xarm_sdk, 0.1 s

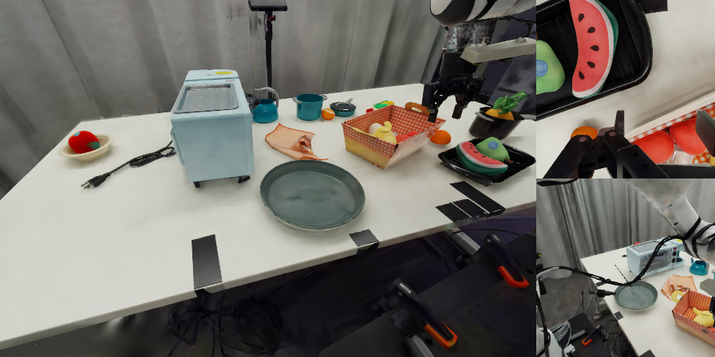R 471 -284 132, -17 -3 -99, 30 95 -8, 67. Camera 133 389 387, 73 -30 -62, -40 -92 -3
arm.set_servo_cartesian([471.1, -283.9, 131.8, -175.3, -8.7, 161.8])
arm.set_gripper_position(640)

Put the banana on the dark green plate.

arm.set_servo_cartesian([488.2, -242.8, 138.0, -173.4, -4.9, 163.1])
arm.set_gripper_position(633)
